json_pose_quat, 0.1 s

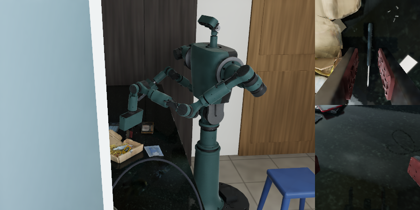R 326 -418 93, 80 0 -60, -1 -100 -1, 86. L 509 39 33, 9 -11 -99, -81 -59 -1, 19. Camera 945 1678 831, -32 -88 -34, -94 34 0
{"right": {"position": [0.326, -0.418, 0.093], "rotation": [0.002, -0.895, 0.008, -0.446], "gripper": 0.086}, "left": {"position": [0.509, 0.039, 0.033], "rotation": [0.028, 0.889, -0.453, 0.063], "gripper": 0.019}}

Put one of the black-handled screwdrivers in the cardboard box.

{"right": {"rotation": [0.002, -0.895, 0.007, -0.445]}, "left": {"position": [0.508, 0.038, 0.029], "rotation": [0.029, 0.887, -0.456, 0.063]}}
